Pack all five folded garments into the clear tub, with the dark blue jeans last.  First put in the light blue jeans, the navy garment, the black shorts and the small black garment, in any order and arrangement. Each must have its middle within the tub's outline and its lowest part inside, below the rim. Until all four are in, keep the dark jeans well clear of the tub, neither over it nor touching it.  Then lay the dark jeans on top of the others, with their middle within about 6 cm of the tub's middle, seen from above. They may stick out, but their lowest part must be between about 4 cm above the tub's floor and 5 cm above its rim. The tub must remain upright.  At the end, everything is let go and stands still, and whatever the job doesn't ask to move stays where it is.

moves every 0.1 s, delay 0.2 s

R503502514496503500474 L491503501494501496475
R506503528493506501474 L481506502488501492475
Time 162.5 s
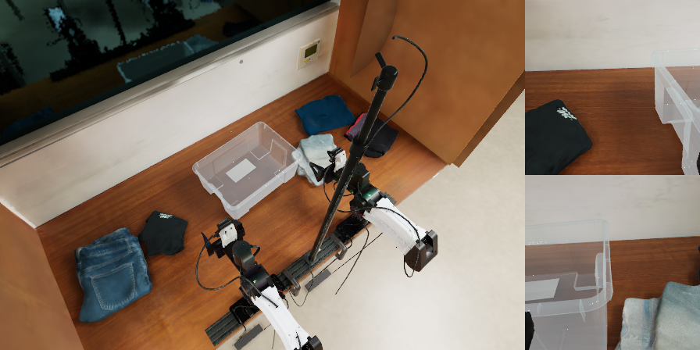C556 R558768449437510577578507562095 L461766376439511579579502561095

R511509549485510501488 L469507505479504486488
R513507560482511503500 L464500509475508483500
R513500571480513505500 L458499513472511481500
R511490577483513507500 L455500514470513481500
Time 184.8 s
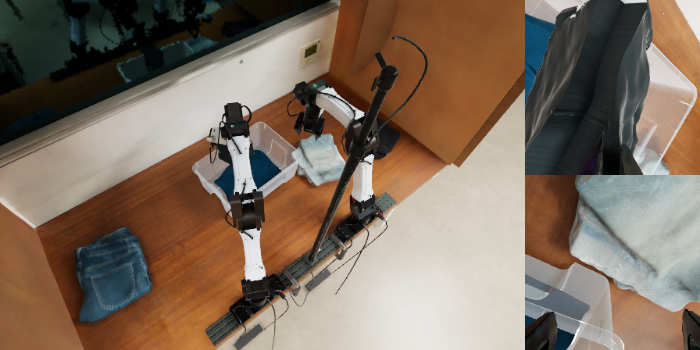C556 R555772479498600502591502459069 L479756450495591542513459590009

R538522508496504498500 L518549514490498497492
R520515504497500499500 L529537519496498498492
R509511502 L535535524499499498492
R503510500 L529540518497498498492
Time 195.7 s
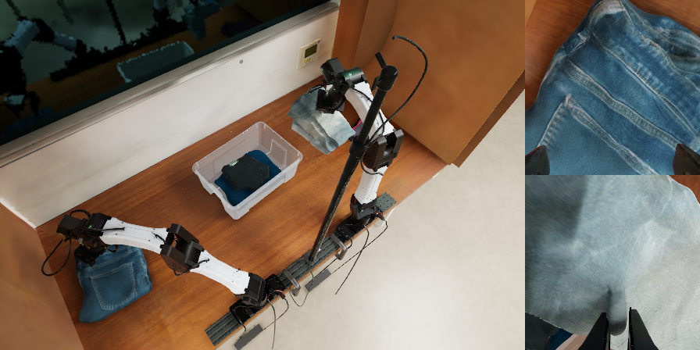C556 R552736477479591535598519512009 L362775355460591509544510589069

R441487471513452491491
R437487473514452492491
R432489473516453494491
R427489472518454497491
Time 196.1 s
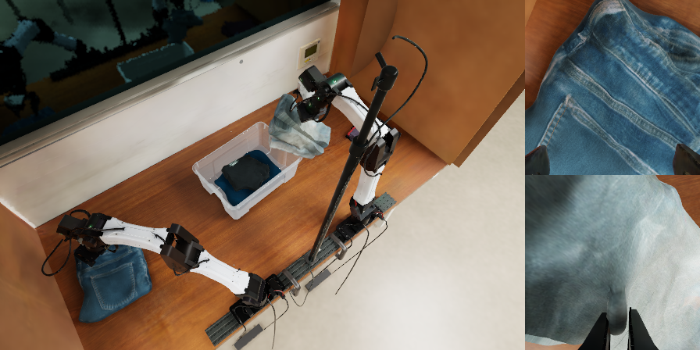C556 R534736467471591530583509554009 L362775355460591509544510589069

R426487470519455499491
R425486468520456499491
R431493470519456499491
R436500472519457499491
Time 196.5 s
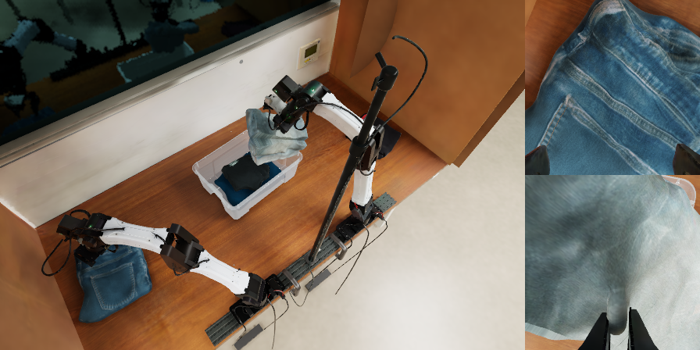C556 R506737456458587526543494590009 L362775355460591509544510589069

R457521480508469491491
R474537486499482484491
R486549494494492481491
R489553499492496482491
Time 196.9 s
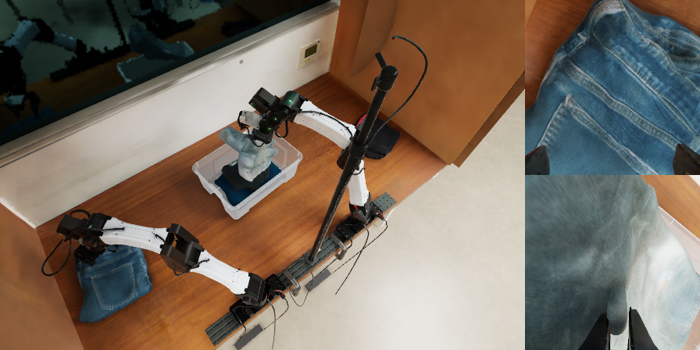C556 R493746451461590519514485598009 L362775355460591509544510589069

R482542507497497492491
R473532514501498501491
R472531515502498504491
R479546511498499497491
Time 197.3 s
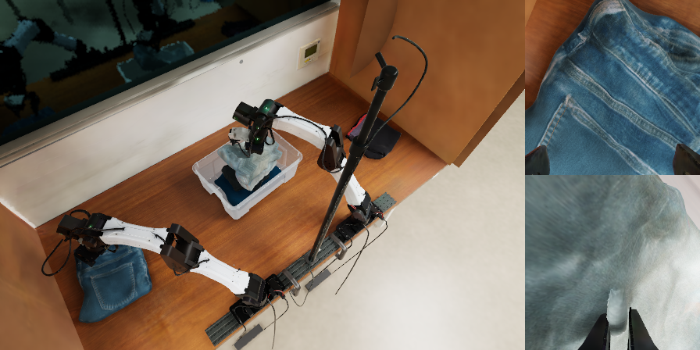C556 R487762454471595515510487599009 L362775355460591509544510589069

R489559504495499491491
R494563501494499489491
R495550501495499492491
R496536500496500494491
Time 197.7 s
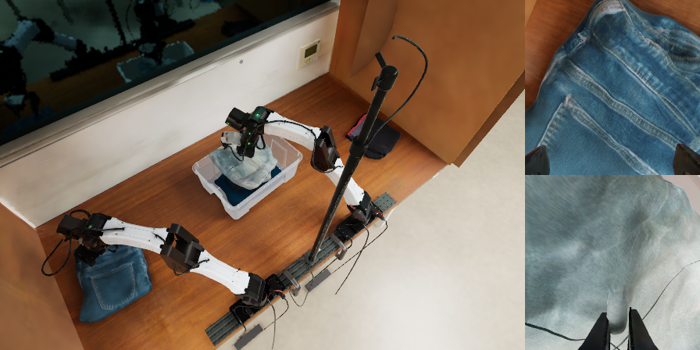C556 R480778457475596513508489599009 L361775355460591509544510589069

R498523499497500496491
R499514499497500498491
R499509499
R499509498
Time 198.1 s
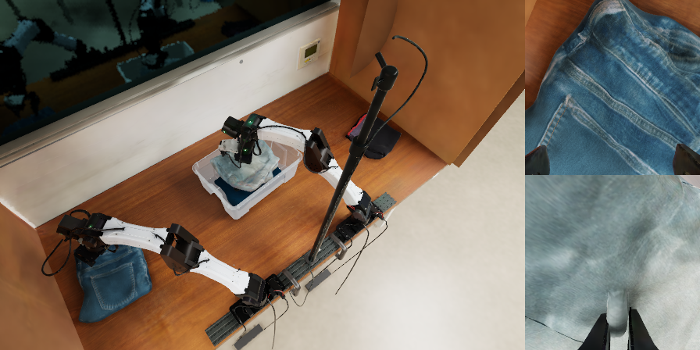C556 R480784457479597512507490599009 L361775355460591509544510589069

R499509498
R500509498
R500509498
R500508498
R500507498
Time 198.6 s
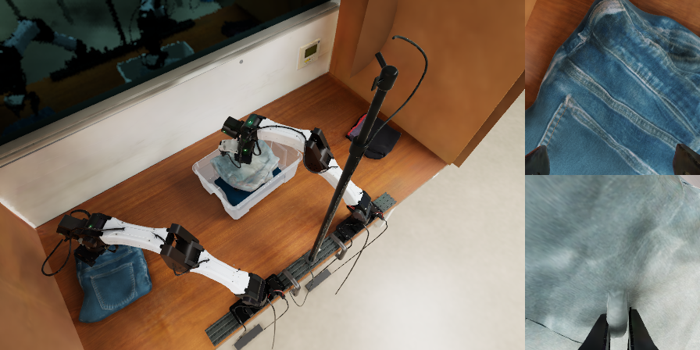C556 R479785457479597512507490599009 L361775355460591509544510589069

R500506498
R501505498
R501505498
R501504497
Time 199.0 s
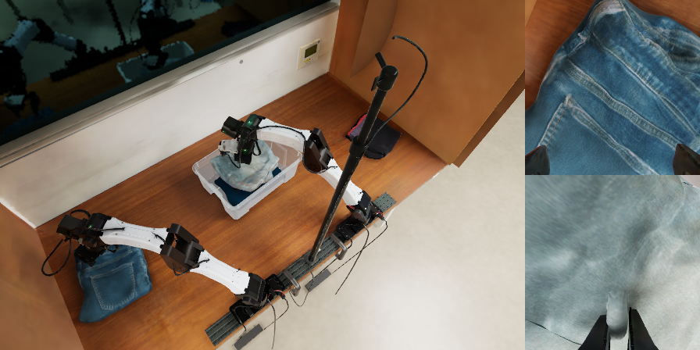C556 R479786457479597511508491599009 L361775355460591509544510589069

R501504498
R501504498
R501504498
R501504498
R501503498
R501503498
R501503498
R501503498
R501503498
R501503498
R501503498
R501503498
R502498498500500499540
R503494497500500499540
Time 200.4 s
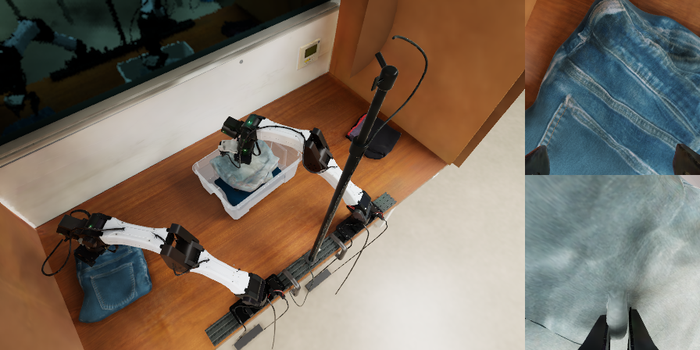C556 R479786457478597510507491599016 L361775355460591509544510589069

R504489498500500499540
R505483499501500499522
R507474503503499501514
R508465506505499504500
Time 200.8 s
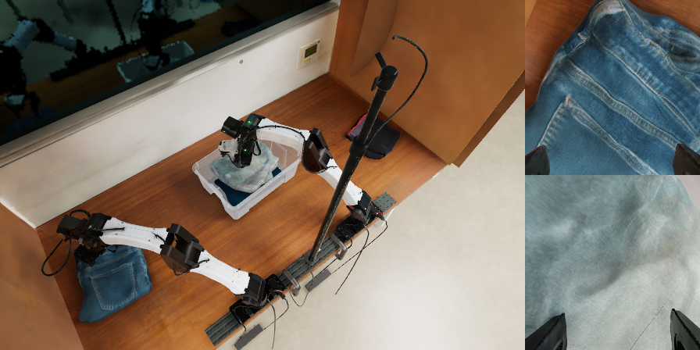C556 R481786456481598507507494600067 L361775355460591509544510589069

R517446512509497508500
R528427517512495510500
R551424528511495508500
R565427536510497506500
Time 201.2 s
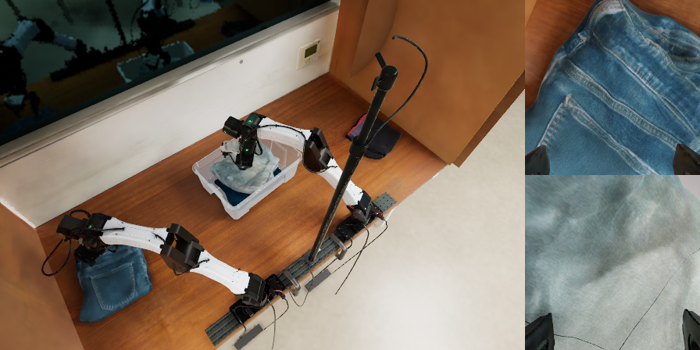C556 R485784456482598506505495600069 L361775355460591509544510589069

R577446538508498502500
R582464535506497498500
R582473531504496496500
R582475530504495496500
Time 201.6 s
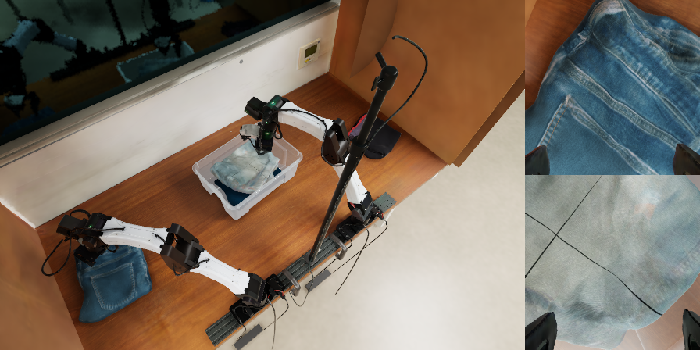C556 R507772468482598507506494600069 L361775355460591509544510589069

R581474530505495496500
R581473530506495496500
R581474529506494496500
R582476529506494495500
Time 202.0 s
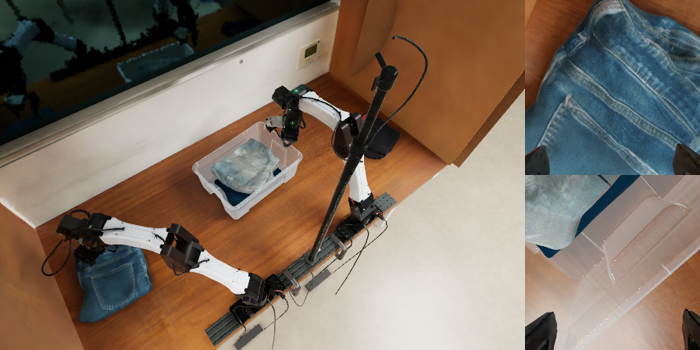C556 R537773480491600501508500600069 L361775355460591509544510589069

R583479528506493494500
R582482528506493493500
R583487528507495493500
R583491530507497494500
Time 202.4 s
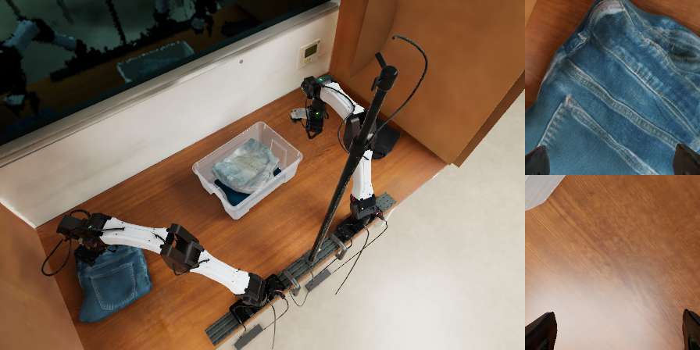C556 R560773489494600497508503600069 L361775355460591509544510589069

R583498531507498494500
R582503531506499494500
R581503534507499494500
R581501535508500494500
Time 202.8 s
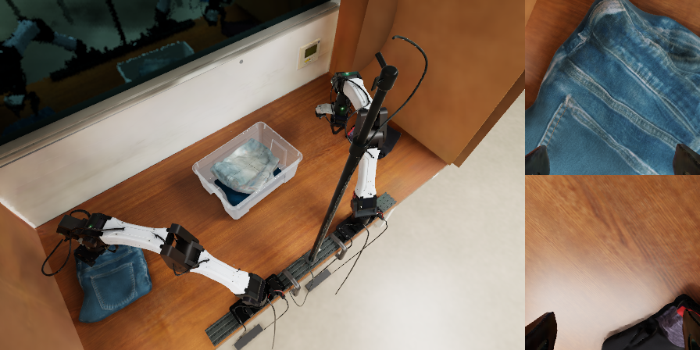C556 R586778497495600495513505599069 L361775355460591509544510589069

R578499535508500494500
R575497533507500493500
R561493527507499493500
R549490519506498493500
